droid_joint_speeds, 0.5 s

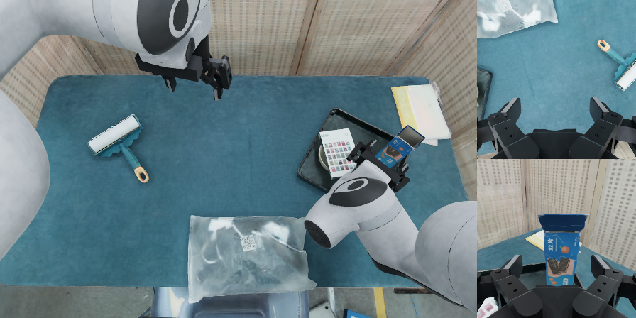R joints -28 8 25 -149 -130 120 111, 529 -399 187, 68 -68 -28, -70 -72 5, 85. L joints -31 7 15 -98 -2 102 130, 563 79 385, -4 1 -100, 19 98 0, 85. Camera 226 -19 863, 37 1 -93, 4 -100 1

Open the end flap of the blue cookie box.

[0.04, -0.12, 0.04, -0.08, 0.11, 0.03, -0.02, 0.00, 0.00, 0.00, 0.00, 0.00, 0.00, 0.00, 0.00, 0.00]
